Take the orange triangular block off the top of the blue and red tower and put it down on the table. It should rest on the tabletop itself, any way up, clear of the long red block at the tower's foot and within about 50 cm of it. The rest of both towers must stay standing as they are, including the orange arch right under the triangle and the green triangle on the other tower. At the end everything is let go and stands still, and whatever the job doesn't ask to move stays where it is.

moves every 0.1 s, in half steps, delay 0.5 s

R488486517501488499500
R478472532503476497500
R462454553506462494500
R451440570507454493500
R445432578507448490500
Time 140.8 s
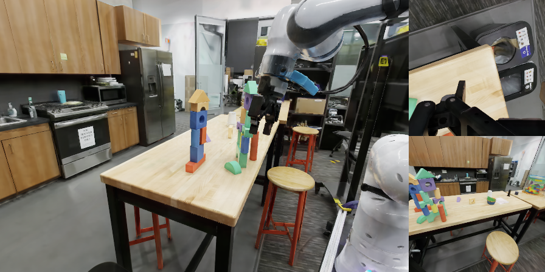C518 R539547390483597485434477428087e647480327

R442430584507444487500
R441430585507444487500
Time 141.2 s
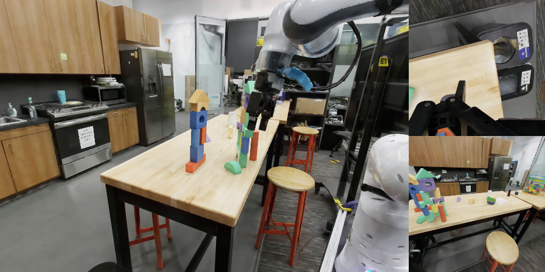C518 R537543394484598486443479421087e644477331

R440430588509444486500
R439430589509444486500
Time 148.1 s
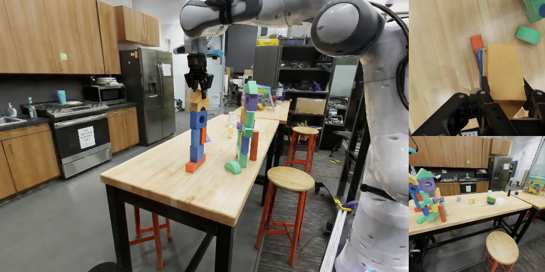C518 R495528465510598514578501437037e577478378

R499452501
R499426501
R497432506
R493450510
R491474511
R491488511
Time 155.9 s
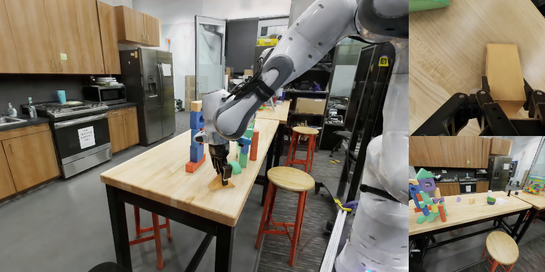C518 R519603423516599505536499407037e590470367

R501498496
R503498494
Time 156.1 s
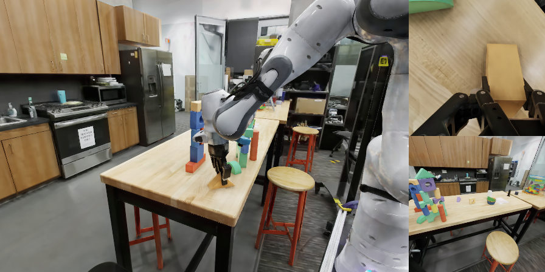C518 R519604424516598506535500406037e590470367

R503498494
R503498494
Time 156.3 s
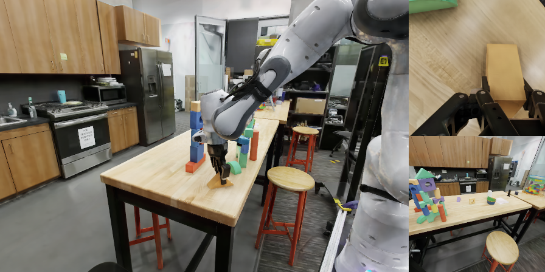C518 R518604425516598506535500406037e589471368

R503498494
R503498494
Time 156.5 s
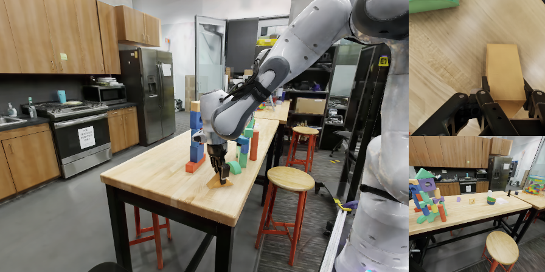C518 R518604426516598507535500406037e589471368

R503498494
R503498494
R503498497
R503498497
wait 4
R501498499500500503530
R500498500500500503530
R500498500500500503530
R501498499500498503523
R500498497499498501514
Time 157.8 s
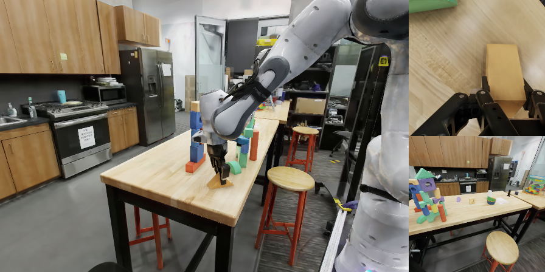C518 R518604425517598506535500406037e589471368

hold
hold
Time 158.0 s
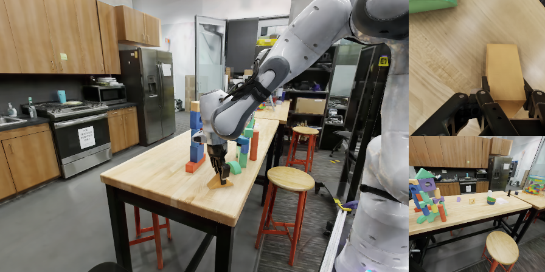C518 R518604425517598506535500406041e589471368

hold
hold
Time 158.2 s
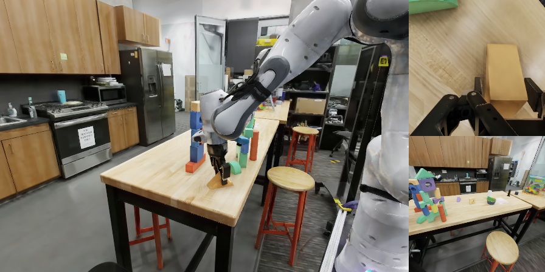C518 R518604425517598506535500406053e589471368

hold
hold
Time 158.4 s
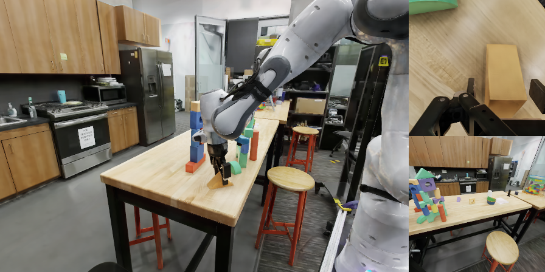C518 R518603425517598506535500406067e589471368

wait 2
R497476500500500500519
R494452500501500501519
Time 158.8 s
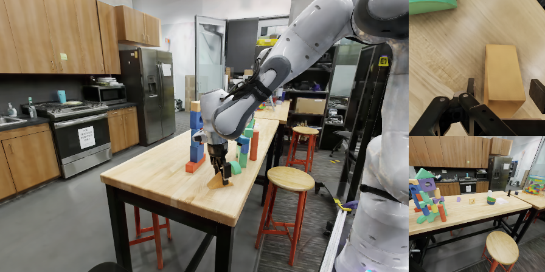C518 R518603425517598506535500406067e589470367

R492410497500502500517
R490378496500502500507
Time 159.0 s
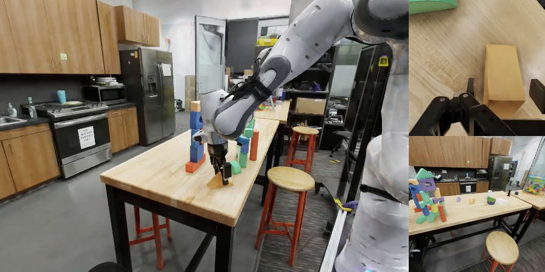C518 R518603425517598506536500407067e589470367

R487360496
R487358496
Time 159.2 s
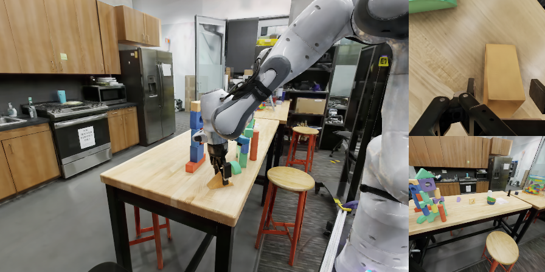C518 R518603425517598506536500407068e589470367

R492402497
R494446497
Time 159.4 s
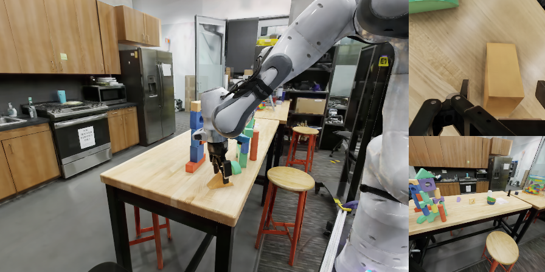C518 R518601425516599506536500407083e591470366

R496484499
R497502500499500493500
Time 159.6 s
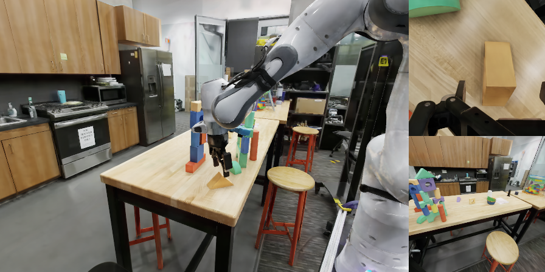C518 R517592425515599506535500406087e595469364

R496504501499500493500
R494504503499500493500
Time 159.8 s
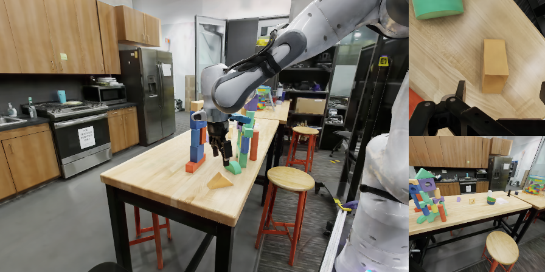C518 R517582424514599507535501406087e600468362

R493504504
R493502507
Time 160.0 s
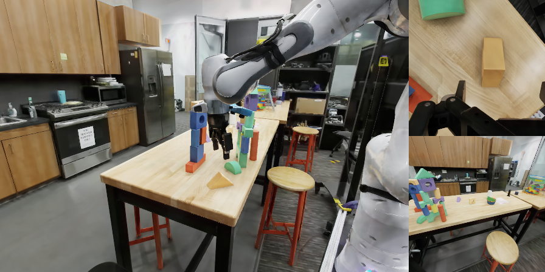C518 R517577424514599507535502406087e602467360

R494502508
R498500507
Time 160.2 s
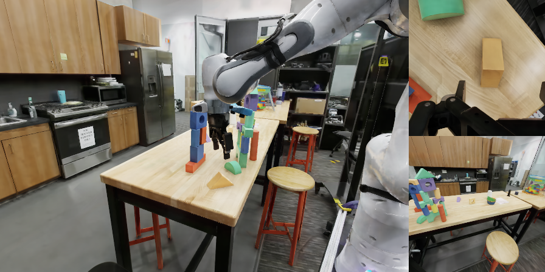C518 R517577424514599507535501406087e602467360

R500500506
R503498503
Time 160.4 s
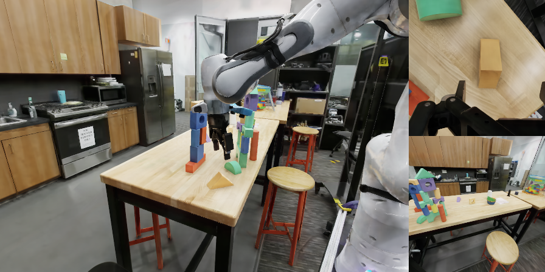C518 R517577423515599506536501407087e602467360

R504498501
R504498501
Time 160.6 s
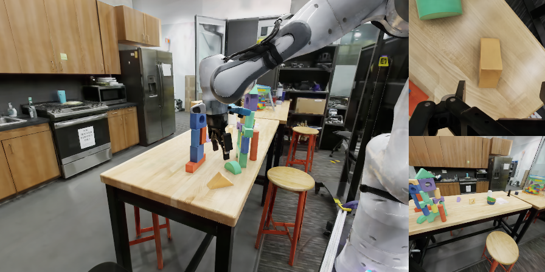C518 R516577423516599506536500407087e601467361

hold
hold
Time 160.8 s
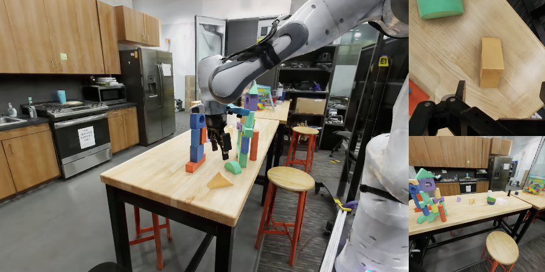C518 R516578424517598506536499407087e600468361

hold
hold
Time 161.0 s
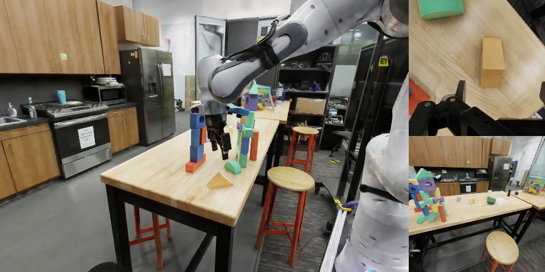C518 R516578424517598506536499407087e599468361

hold
hold
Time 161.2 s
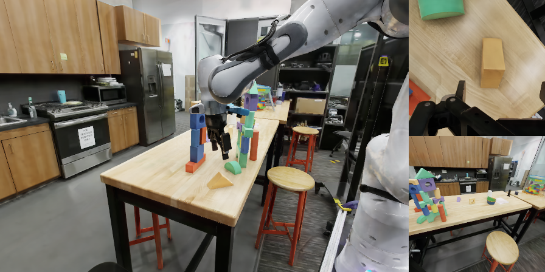C518 R516578424517598506535499407087e599468361

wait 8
R503502497
R503502497
hold
hold
hold
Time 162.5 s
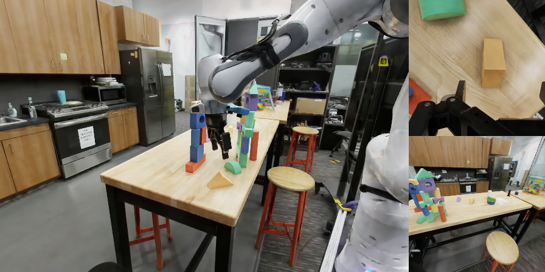C518 R516577425517598506535500406087e600468361

hold
hold
hold
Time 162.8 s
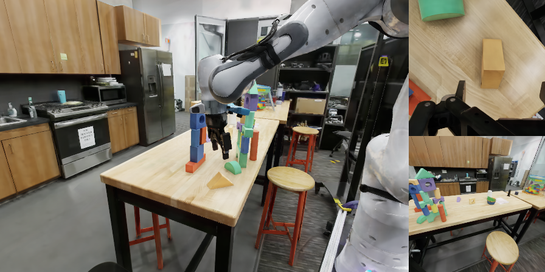C518 R516577424517598506535500406087e600467361

hold
hold
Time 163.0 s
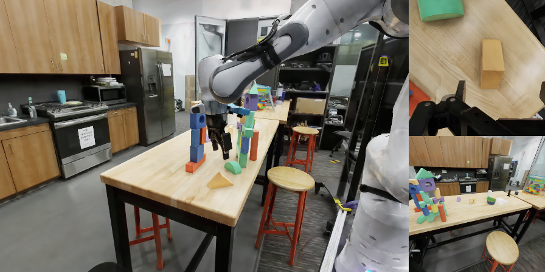C518 R516577424517598506535500406087e600467361

hold
hold
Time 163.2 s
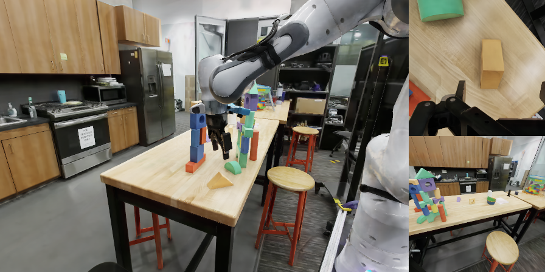C518 R516577424517598506535500406087e600467361

hold
hold
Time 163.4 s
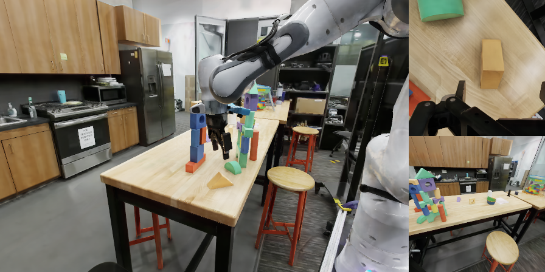C518 R516577424517598506535500406087e600467361

hold
hold
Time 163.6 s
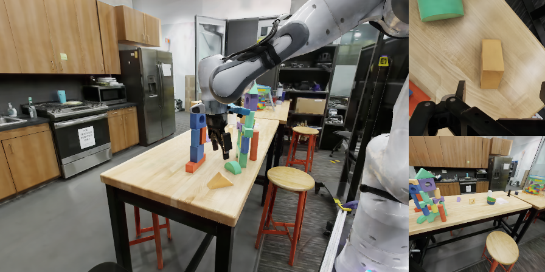C518 R516577424517598506535500406087e600467361

hold
hold
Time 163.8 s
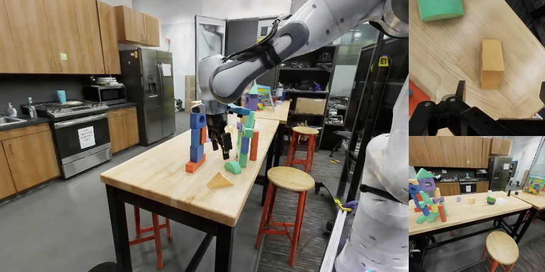C518 R516577424517598506535500406087e600467361

done
